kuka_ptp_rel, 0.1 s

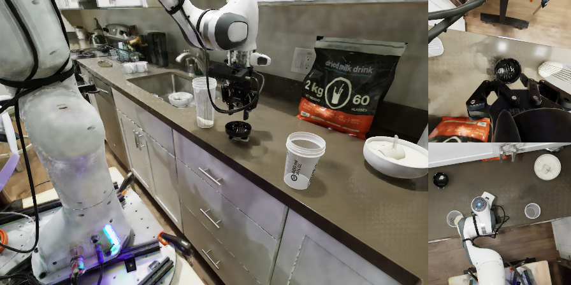R joints 1 -3 -1 -133 -1 131 -6, 502 6 96, 0 -1 -100, -14 99 -1, 60. Camera -24 -487 410, 55 66 -51, 76 -64 0

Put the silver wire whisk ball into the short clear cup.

PTP_REL {A1 -0.01, A2 0.10, A3 0.00, A4 0.05, A5 0.01, A6 0.05, A7 -0.04}
GRIP(59.8)
